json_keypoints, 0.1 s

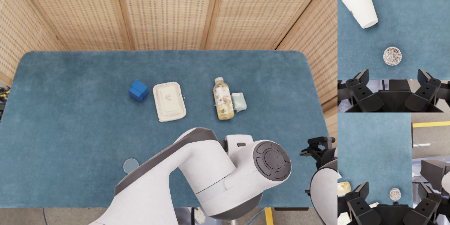R 334 -358 299, -2 0 -100, -100 1 2, 85. L 322 -185 164, 0 0 -100, 9 -100 0, 85. Camera 256 -14 853, 36 3 -93, 8 -100 0
{"right": {"points": [336.3, -358.6, 419.1, 386.7, -359.0, 298.3, 281.8, -358.0, 300.0]}, "left": {"points": [322.1, -184.4, 283.8, 326.1, -237.1, 164.1, 316.9, -132.8, 163.6]}}

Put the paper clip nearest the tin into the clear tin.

{"done": true}
